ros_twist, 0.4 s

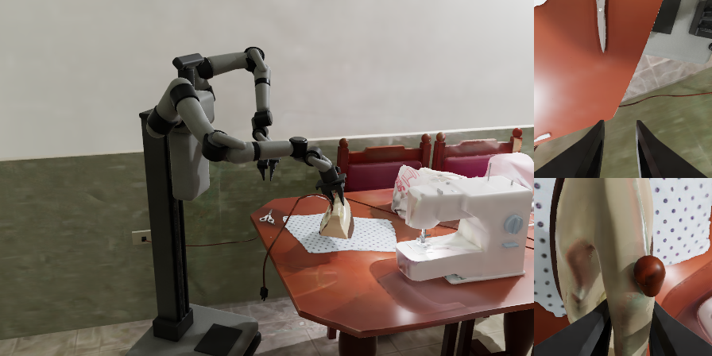R 606 -85 147, 36 5 -93, 93 7 36, 26. L 266 126 125, 0 -1 -100, -99 -15 0, 25. Camera 905 -1661 818, -32 88 -34, 94 34 0

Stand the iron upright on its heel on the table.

right_twist: {linear: {x: 0.014, y: -0.049, z: 0.016}, angular: {x: 0.22, y: 0.00, z: -0.29}}
right_gripper: {position: 0.000}
left_twist: {linear: {x: 0.000, y: 0.000, z: 0.000}, angular: {x: 0.00, y: 0.00, z: 0.00}}
left_gripper: {position: 0.027}
